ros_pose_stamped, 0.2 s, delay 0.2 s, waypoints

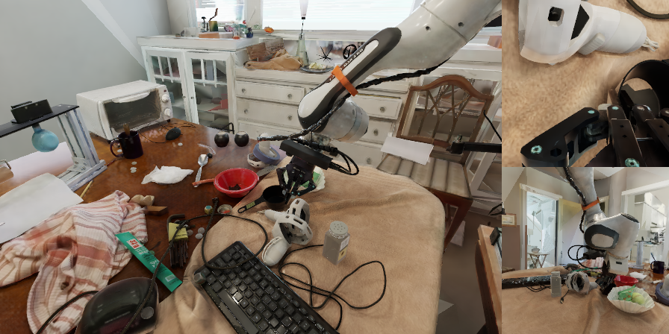R 621 -47 33, 18 43 -88, 98 0 20, 6. Camera 386 536 533, 45 -73 -52, -86 -51 -3
pose: {position: {x: 0.6214, y: -0.0474, z: 0.0328}, orientation: {x: -0.670, y: -0.701, z: -0.227, w: 0.087}}
gripper: {position: 0.0059}

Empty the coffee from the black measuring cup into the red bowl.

pose: {position: {x: 0.6310, y: -0.0445, z: 0.0324}, orientation: {x: -0.676, y: -0.688, z: -0.242, w: 0.100}}
gripper: {position: 0.0005}
